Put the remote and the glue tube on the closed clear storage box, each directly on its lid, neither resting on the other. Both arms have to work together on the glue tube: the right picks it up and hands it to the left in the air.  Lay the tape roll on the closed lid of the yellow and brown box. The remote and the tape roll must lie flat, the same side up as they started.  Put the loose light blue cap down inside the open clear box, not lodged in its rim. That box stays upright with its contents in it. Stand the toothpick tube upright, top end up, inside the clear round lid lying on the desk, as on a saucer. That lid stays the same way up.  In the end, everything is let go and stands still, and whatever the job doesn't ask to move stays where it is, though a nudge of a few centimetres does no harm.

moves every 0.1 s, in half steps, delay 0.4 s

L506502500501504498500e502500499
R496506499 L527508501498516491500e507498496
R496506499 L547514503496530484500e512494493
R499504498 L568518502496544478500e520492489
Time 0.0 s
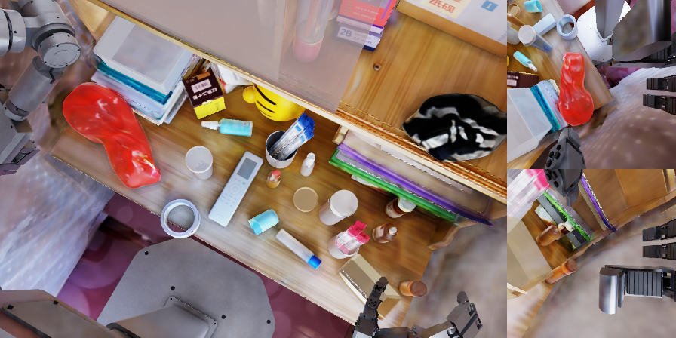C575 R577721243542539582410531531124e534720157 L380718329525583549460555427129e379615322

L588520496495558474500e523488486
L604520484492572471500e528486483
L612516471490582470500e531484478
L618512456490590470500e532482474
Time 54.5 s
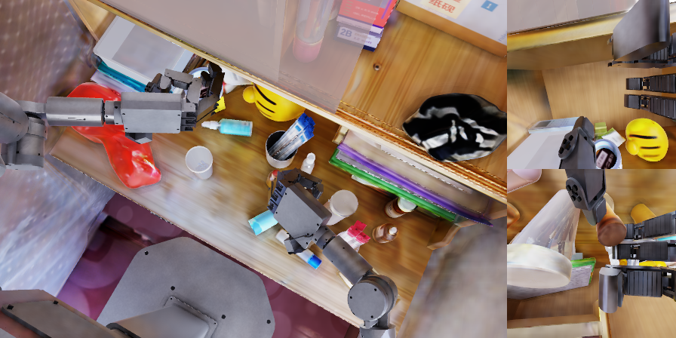C575 R530751301546577544545523414024e550714184 L461699350499535594596475510070e407616301

R500504500500500500505
R500504500500500500505
R500504500499500502505
R500504500499500502506
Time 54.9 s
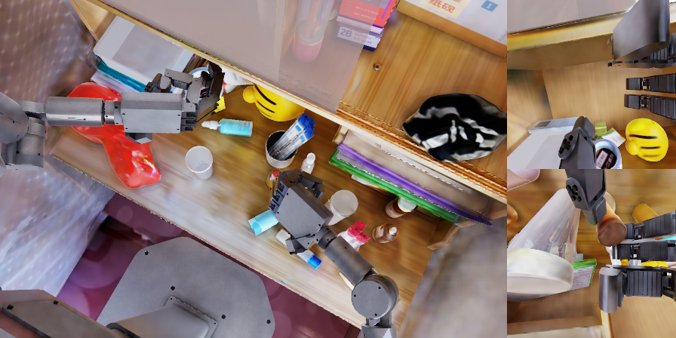C575 R530753301546577544545523414024e551714184 L461699350499535594596475510070e407616301

R500504500500500500506
R500504500500500500505
R500504500500500500505
R500506500500500500506
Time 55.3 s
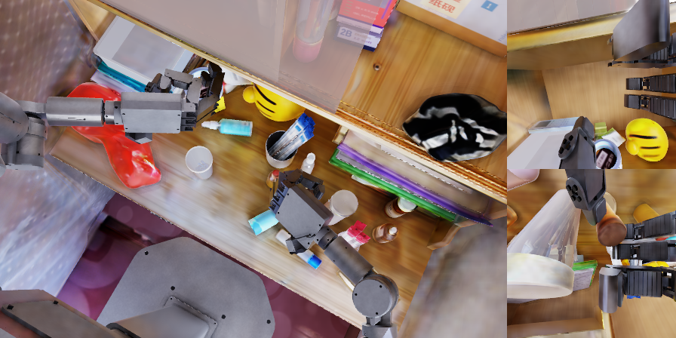C575 R530754301546577544545523413024e551714184 L461699350499535594596475510070e407616301

R500504500500500500506
R500504500500500500505
hold
R500500500500500500505
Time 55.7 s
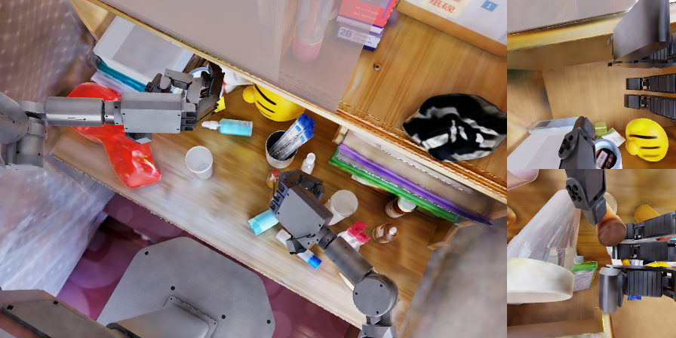C575 R530755301546577544545523414024e550714184 L461699350499535594596475510070e407616301

R500500500500500500505
R500498500500500500505
R500500500500500500538
R500500500500500500538
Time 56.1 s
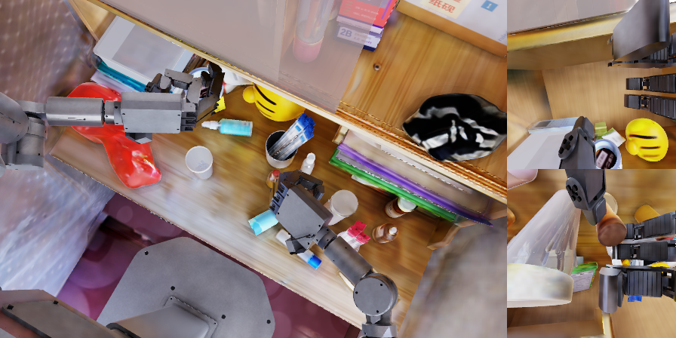C575 R530755301546577544545523414024e550714184 L461699350499535594596475510070e407616301

R500500500499500502513
hold
hold
hold
hold
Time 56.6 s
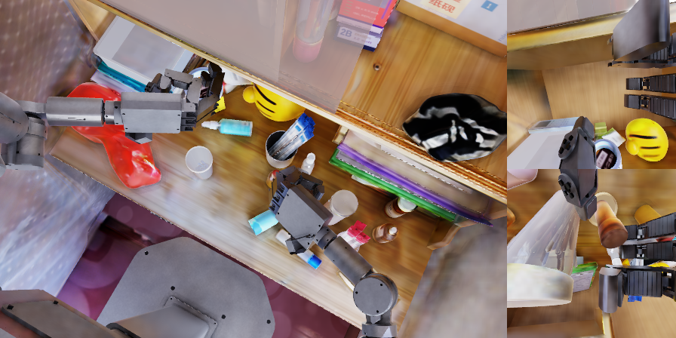C575 R531755301546577544545523414050e550714184 L461699350499535594596475510070e407616301

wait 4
R500488500
R500476500
R500482500
R502482501
R501476498
R500480500
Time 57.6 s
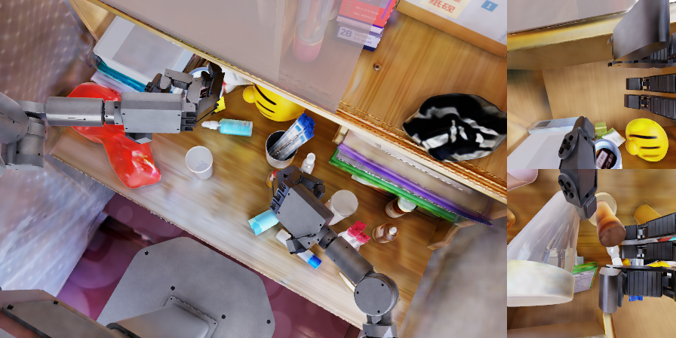C575 R530754301545578543544523413050e550714184 L461699350499535594596475510070e407616301

R499482498502502499500
R497476495
R499482498
R497494495503502497500
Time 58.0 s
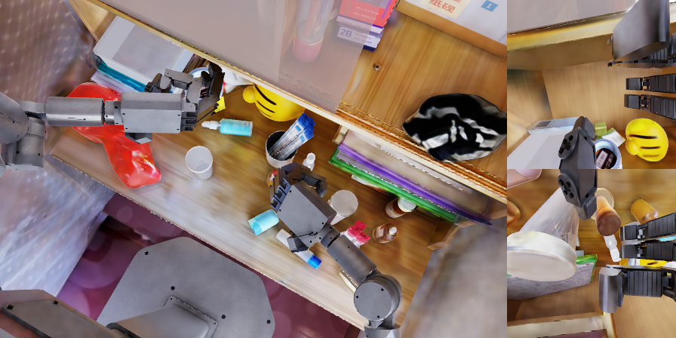C575 R531748301545578544544524413051e551714184 L461699350499535594596475510070e407616301

R494496492503504497500
R494496492501504498500
R495496495502504499500
R495496495
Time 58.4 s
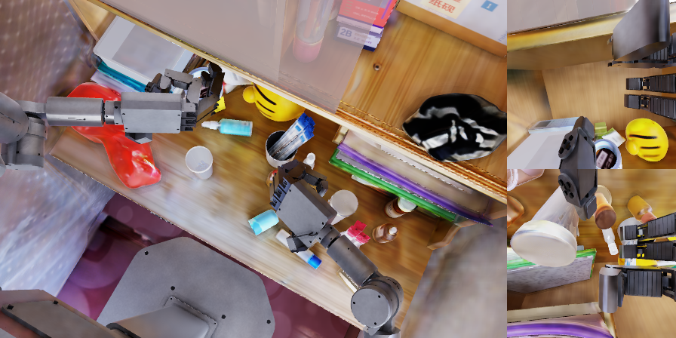C575 R530744301546576545543525413051e551714183 L461699350499535594596475510070e407616301

R495496495502504501500
R497496497
R497498495
R497498495501502498500
